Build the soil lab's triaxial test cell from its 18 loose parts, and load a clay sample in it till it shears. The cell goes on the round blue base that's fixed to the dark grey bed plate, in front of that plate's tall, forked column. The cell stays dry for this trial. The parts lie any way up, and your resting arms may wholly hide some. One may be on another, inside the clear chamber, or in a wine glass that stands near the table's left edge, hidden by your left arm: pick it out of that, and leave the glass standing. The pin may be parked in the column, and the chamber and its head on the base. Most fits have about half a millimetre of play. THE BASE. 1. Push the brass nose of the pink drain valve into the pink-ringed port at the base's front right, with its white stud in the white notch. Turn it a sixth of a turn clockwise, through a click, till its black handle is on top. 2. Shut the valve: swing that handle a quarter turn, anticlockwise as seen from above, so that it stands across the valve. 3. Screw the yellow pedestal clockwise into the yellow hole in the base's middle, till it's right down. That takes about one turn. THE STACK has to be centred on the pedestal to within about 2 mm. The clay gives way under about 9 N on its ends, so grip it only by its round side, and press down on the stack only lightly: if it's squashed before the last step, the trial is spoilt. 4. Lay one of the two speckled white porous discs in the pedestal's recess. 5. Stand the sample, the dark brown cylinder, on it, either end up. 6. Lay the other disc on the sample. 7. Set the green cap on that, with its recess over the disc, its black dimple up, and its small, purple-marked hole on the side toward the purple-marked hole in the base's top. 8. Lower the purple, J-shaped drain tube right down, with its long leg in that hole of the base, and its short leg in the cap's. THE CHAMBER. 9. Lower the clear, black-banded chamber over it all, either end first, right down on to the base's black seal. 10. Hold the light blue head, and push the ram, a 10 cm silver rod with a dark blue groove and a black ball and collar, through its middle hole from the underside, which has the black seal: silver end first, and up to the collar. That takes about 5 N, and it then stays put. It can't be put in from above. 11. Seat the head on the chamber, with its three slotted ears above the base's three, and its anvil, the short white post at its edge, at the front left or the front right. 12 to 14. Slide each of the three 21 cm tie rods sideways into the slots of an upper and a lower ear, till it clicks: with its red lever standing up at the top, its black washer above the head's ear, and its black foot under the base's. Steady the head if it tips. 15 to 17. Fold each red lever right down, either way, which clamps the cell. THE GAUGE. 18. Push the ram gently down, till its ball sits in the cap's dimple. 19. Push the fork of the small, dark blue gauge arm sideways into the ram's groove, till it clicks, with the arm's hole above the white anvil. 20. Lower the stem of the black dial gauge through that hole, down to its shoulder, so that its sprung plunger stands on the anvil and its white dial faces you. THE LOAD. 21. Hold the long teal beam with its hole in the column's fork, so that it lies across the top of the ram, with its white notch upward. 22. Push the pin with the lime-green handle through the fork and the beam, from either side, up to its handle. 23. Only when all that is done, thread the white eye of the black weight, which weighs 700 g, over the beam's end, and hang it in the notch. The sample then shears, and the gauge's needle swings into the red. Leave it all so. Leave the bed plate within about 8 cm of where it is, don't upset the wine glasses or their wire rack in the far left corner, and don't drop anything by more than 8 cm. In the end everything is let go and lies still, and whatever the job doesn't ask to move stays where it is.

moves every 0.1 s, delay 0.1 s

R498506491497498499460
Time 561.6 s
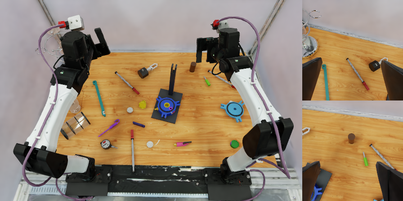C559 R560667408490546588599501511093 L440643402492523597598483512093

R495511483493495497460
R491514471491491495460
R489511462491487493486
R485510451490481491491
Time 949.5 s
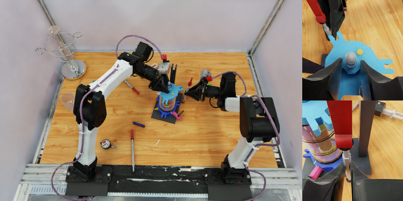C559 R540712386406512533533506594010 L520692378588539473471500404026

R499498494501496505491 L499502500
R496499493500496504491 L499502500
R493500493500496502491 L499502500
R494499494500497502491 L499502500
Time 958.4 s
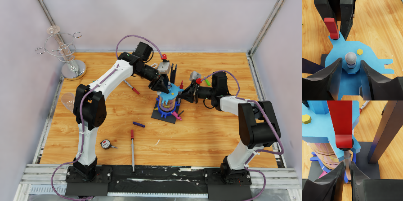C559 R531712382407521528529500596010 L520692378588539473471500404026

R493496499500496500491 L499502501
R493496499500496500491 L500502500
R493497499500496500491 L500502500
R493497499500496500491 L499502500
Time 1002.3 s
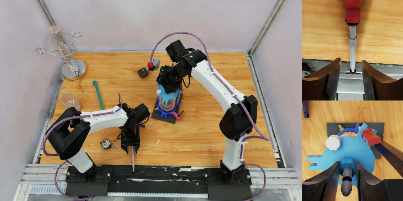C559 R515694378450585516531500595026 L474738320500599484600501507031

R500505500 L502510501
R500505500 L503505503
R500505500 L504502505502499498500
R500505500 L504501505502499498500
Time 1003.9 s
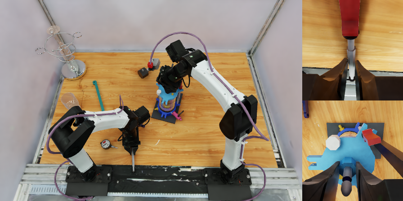C559 R515694378450585516531500595026 L474741320501599484600501508009

R500505500 L500499500501500500491
R500505500
R500505500
R500505500
R500505500
R500505500
R500505500
R500505500
R500505500
R500505500
R500505500
R500505500 L495495495498500502491
R500505500 L490490489495499505491
R500505500 L490481488496499506491
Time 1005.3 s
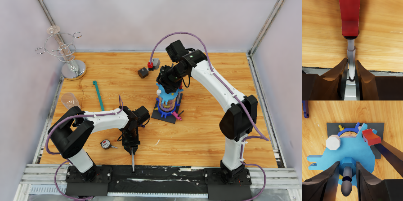C559 R515694378450585516531500595026 L474740320500599485600501508009

R500505500 L491473487497498506491
R500505500 L500463488503501502491
R500505500 L509456489508504498491
R500505500 L528452495517511489491
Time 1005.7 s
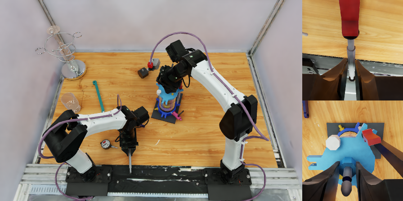C559 R515694378450585516531500595026 L472732317497599488600504507009

R500505500 L541451502523515481491
R500505500 L546453506528519479491
R500505500 L545454509531520478491
R500505500 L544456513533521479491
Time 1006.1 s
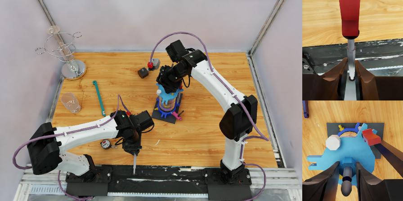C559 R515694378450585516531500595026 L482719315515598510598487487009

R500505500 L544456517536520479491
R500505500 L545456521538520479491
R500505500 L545455523540519478491
R500505500 L544457524542517478491
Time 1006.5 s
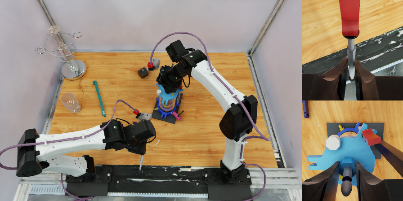C559 R515694378450585516531500595026 L493708317538586534589476461009

R500505500 L541460524543515479491
R500505500 L538463525542513481491
R500505500 L538461525541511480491
R500505500 L536462526538508480491
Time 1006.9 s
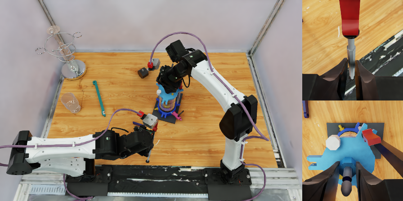C559 R515694378450585516531500595026 L500702321557562553577482439009

R500505500 L533462524536506480491
R500505500 L531462524533504481491
R500505500 L528462524531503481491
R500505500 L528464520528505481491
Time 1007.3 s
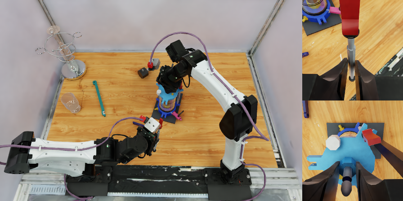C559 R515694378450585516531500595026 L506699326567538564571492430009

R500505500 L529467516526507481491
R500505500 L527472516524507483491
R500505500 L524472519522505483491
R500505500 L521473523521504483491
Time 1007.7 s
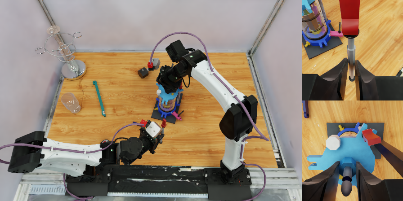C559 R515694378450585516531500595026 L511698330573519566567500426009

R500505500 L519475524520504483491
R500505500 L516483528517505485491
R500505500 L513489531515505487491
R500505500 L508495533512505488491
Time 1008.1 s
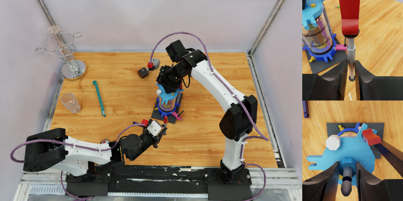C559 R515694378450585516531500595026 L513701339573508568568505427009

R500505500 L504500532509505490491
R500505500 L500501526507505492491
R500505500 L499500522506505493491
R500505500 L498501515505503495491
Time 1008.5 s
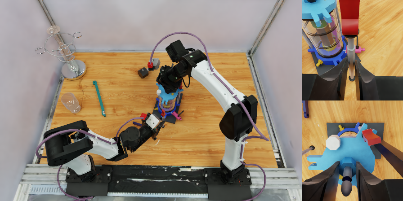C559 R515694378450585516531500595026 L511708350572506569569506428009

R500505500 L497507513503501499491
R500505500 L499502507503501499491
R500505500 L502495504503502498491
R500505500 L504490503504502496491
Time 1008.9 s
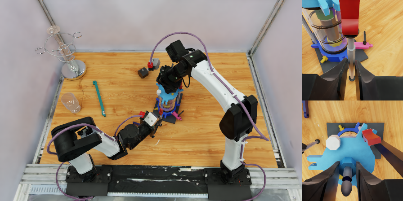C559 R515694378450585516531500595026 L509712352571508570570506429009

R500505500 L504490502504503496491
R500505500 L504490502504502496491
R500505500 L504490502504502496491
R500505500 L504490502504502497491
R500505500 L504492501503502498491
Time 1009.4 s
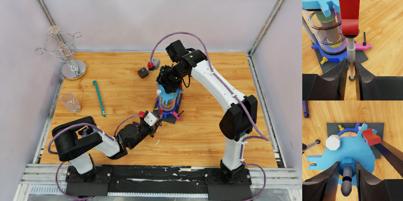C559 R515694378450585516531500595026 L509712352572506570569506428009

R500505500 L503493501503501498491
R500505500 L502495501
R500505500 L501497501
R500505500
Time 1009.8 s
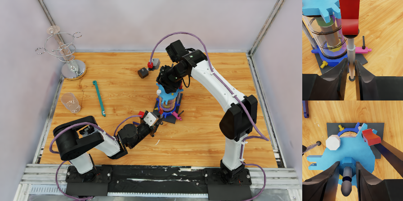C559 R515694378450585516531500595026 L510710353572503569569507427009

R500505500
R500505500
R500505500
R500505500 L502500502500501499491
R500504500 L504499504502501498491
R500505500 L505504506501502499491
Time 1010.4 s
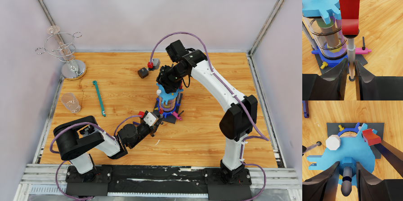C559 R515694378450585516531500595026 L510710353573503569568507427009

R500505500 L506506507501501500491
R500505500 L505502509
R500505500 L505498511501500499491
R500505500 L504496510
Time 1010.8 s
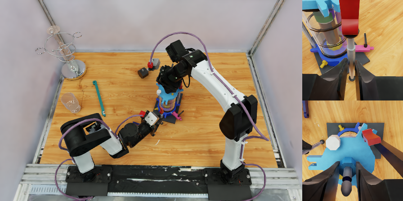C559 R515694378450585516531500595026 L510714355573505568568508427009

R500505500 L505495509
R500505500 L505497506
R500505500 L505498505
R500505500 L504500503
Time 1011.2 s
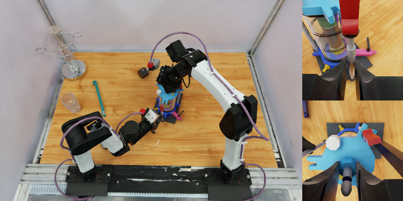C559 R515694378450585516531500595026 L511712357573503569568507427009

R500505500 L503500502
R500505500 L503500501
R500505500 L503500501
R500505500 L502499502
R500505500 L502500501
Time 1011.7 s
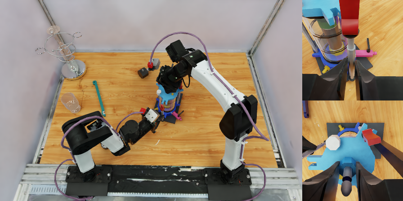C559 R515694378450585516531500595026 L512712358573503568568507427009

R500505500
R500505500 L500502500
R500505500 L500503500
R500505500 L500502500
R500505500
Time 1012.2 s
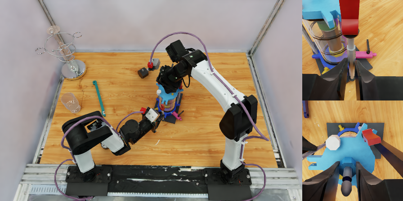C559 R515694378450585516531500595026 L512712358573503568568507427009

R500505500
R500505500
R500505500
R500505500
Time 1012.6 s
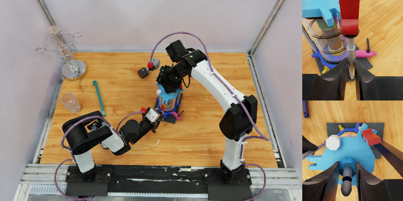C559 R515694378450585516531500595026 L512713358573504568568507427009

R500505500
R500504500 L500499502
R500505500 L501499503
R500505500 L501499505500499500491
R500505500 L502500506
R500505500 L502501507500498500491
R500505500 L502503508
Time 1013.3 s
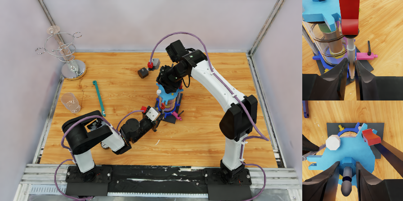C559 R515694378450585516531500595026 L512712360572503569569507428009

R500505500 L502503508
R500505500 L501501509500498500491
R500505500 L500497507
R500505500 L500496504501499499491
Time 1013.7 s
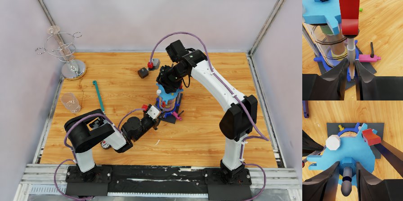C559 R515694378450585516531500595026 L513712362571502570570507429009

R500505500 L499496501
R500505500 L499494500501499498491
R500505500 L499494500
R500505500 L499495500
R500505500 L499494500
R500505500 L499494500
R500505500 L499494500
R500505500 L500495500
R500505500 L500495500
R500505500 L500495500
R500505500 L500495500
R500505500 L500495500
R500505500 L500496500
R500505500 L500496500
R500504500 L500496500
R500505500 L500496500
R500505500 L500496500
R500505500 L500496500
R500505500 L500496500
R500505500 L500496500
R500505500 L499496500
R500505500 L499496500
R500505500 L499496500
R500505500 L499496500
R500505500 L499497500
R500505500 L499497500
R500505500 L500497500
R500505500 L500500500500500501491
R500505500 L500503500498500503491
R500505500 L500502500498500503491
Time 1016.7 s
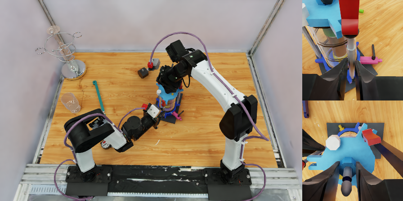C559 R515694378450585516531500595026 L513711363571502571570507429009

R500505500 L501500501498500503491
R500505500 L502501501498500503491
R500505500 L502501502498500503491
R500505500 L503501503497500502491
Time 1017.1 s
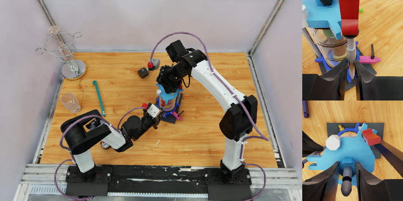C559 R515694378450585516531500595026 L513711362571504570570506429009

R500505500 L503501504497500502491
R500505500 L504501505497500502491
R500505500 L504501506497500502491
R500505500 L504501507497500502491
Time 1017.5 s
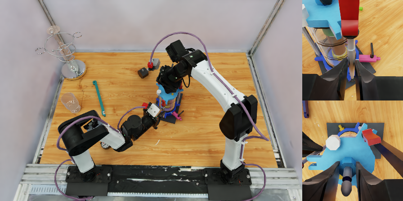C559 R515694378450585516531500595026 L513711362571506570570506429009

R500505500 L504500507497500502491
R500505500 L504500508496500502491
R500505500 L504499508496500501491
R500505500 L504500508496500501491
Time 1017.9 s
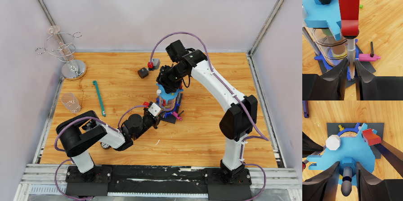C559 R515694378450585516531500595026 L513711362571509570570505429009

R500505500 L504500508496501501491
R500505500 L504500508496501501491
R500504500 L504500509496501501491
R500505500 L504500508496501502491
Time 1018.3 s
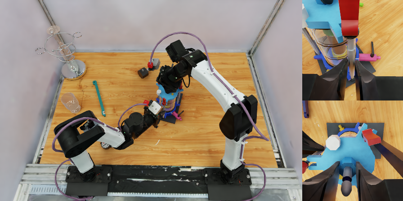C559 R515694378450585516531500595026 L513711363570511570570503429009

R500505500 L504501508496501502491
R500505500 L504500509496501502491
R500505500 L504501509496501501491
R500505500 L504500509496501501491
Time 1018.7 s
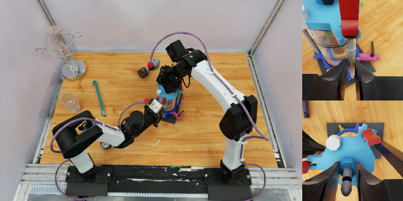C559 R515694378450585516531500595026 L513711364570514570570502429009

R500505500 L504500509496501501491
R500505500 L504497509497501501491
R500505500 L505496510
R500505500 L504496509
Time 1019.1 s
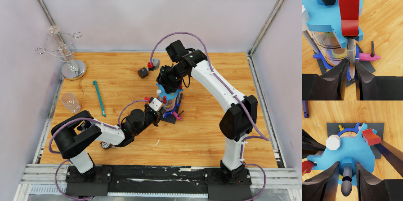C559 R515694378450585516531500595026 L513711364570516569570501429009

R500505500 L504496509
R500505500 L504496508
R500505500 L504496508
R500505500 L504496508
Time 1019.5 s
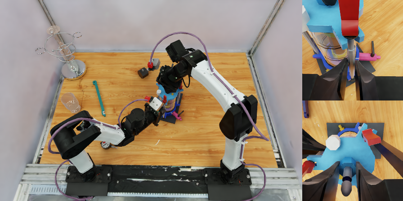C559 R515694378450585516531500595026 L513711364570517569570500429009

R500505500 L504496508
R500505500 L504496507
R500505500 L503496505
R500505500 L502497503
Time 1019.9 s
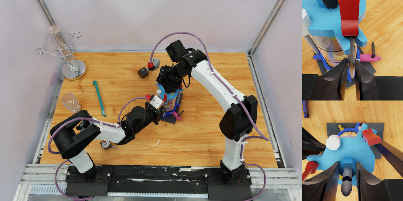C559 R515694378450585516531500595026 L514711366570518569570500428009

R500505500 L502496503
R500505500 L501497502502500499491
R500505500 L501497502503500499491
R500505500 L501497502504500499491
R500505500 L501497503504500499491
R500505500 L501499503504500499491
R500505500 L501501503504500500491
R500505500 L501501503504500500491
R500505500 L501501503504500499491
R500505500 L501501503504500499491
R500505500 L501501503503500499491
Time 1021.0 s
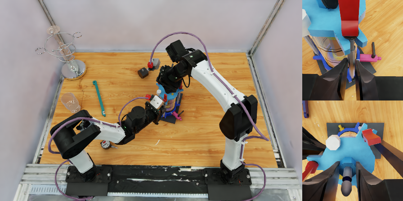C559 R515694378450585516531500595026 L514711366571518569570500428009

R500505500 L500501502503500499491
R500505500 L500501502
R500505500 L500501502
R500505500 L500501502
R500505500
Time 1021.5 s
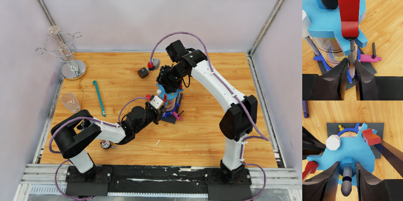C559 R515694378450585516531500595026 L514711366571517568569501428009

R500505500
R500505500
R500505500 L500502498501500500491
R500505500 L500503496500501501491
R499505500 L500503496
R500505500 L500503496
R500505500 L500503496
R500505500 L500503496
R499505500 L500503496
R500504500 L500503496
R500505500 L500503496
R500505500 L500503496
R500505500 L499503497500500501522
R500505500 L499503498500500501522
R500505500 L499503498500500501520
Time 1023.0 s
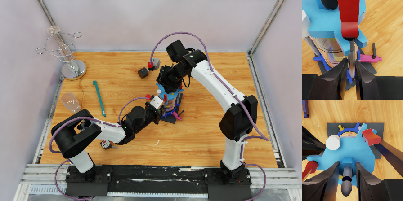C559 R515694378450585516531500595026 L514709366571514569570501428028

R500505500 L498510496497500503500
R500505500 L497517495495500505500
R500505500 L497520495494500506500
R500505500 L497520495494501506500
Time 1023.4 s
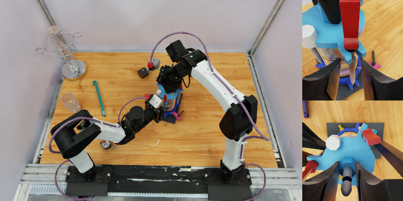C559 R515694378450585516531500595026 L515707367571510570570501429030

R500505500 L497520494494501506500
R499505500 L497518495495501505500
R500505500 L498514495496501504500
R500505500 L499510496497501502500
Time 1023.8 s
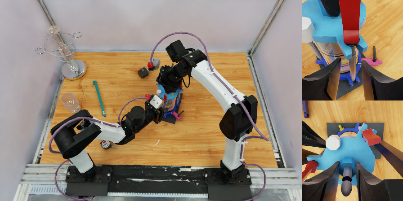C559 R515694378450585516531500595026 L514710366570515569570502428030

R500505500 L499507497
R500505500 L499504498
R500505500 L499503498
R500504500 L499503498
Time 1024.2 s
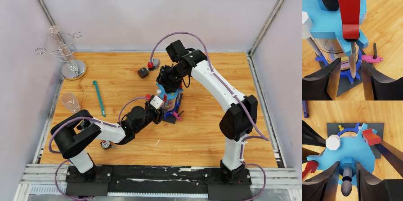C559 R515694378450585516531500595026 L514711366570517569570502428030

R499505500 L499503498
R500505500
R500505500
R500505500 L501499500
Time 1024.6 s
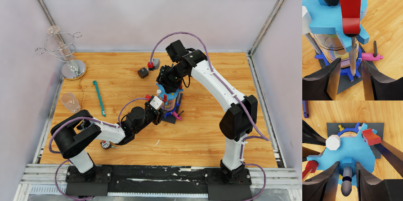C559 R515694378450585516531500595026 L513712366570518569570502428030

R500505500 L501498500
R500505500 L501498500
R500505500 L501498500
R500505500 L501498500
R500505500
R500505500
R499505500
R500505500
R500505500
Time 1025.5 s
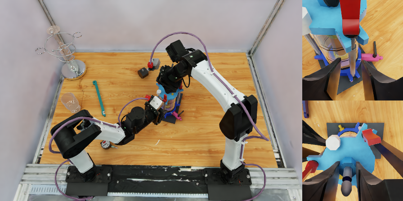C559 R515694378450585516531500595026 L513712366570517569570501428030

R500505500
R500502500500500500522
R500499500500500500522
R500499500500500500521
R499496501
R499496501
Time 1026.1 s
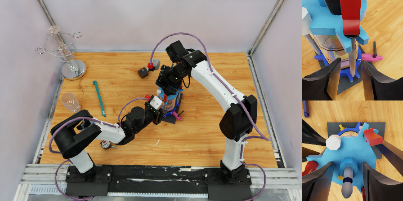C559 R515694378450585515531501595047 L513712366570517569570501428030

R499496501
R499496501
R499496501
R499496501
R500496501
R499496501
R499496501
R499496501
R499497501
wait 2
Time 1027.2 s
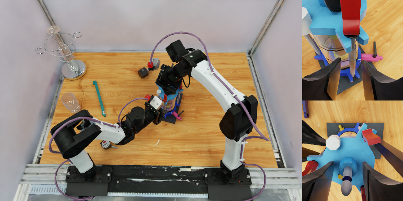C559 R515693378450585516531500595047 L513712366570517569570501428030

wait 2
R506498494497499499500 L495505497498499502500
R511497487494499498500 L489510494497498504500
R516488485494499497500 L479511486496497506500
R519481485495499497500 L470510479496496507500
